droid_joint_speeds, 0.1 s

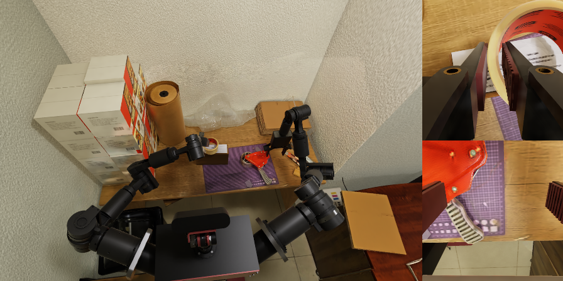R joints -70 60 126 -110 44 142 17, 446 -444 129, 0 -1 -100, -4 -100 1, 86. L joints 9 100 -46 -71 -31 102 -64, 535 -32 193, 48 -14 -87, -29 -96 0, 13. Camera -192 -25 1292, 56 -4 -83, -11 -99 -3

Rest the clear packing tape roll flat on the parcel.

[0.00, 0.00, 0.00, 0.00, 0.00, 0.00, 0.00, 0.00, 0.04, -0.01, 0.03, -0.01, 0.02, -0.05, 0.02, 1.00]
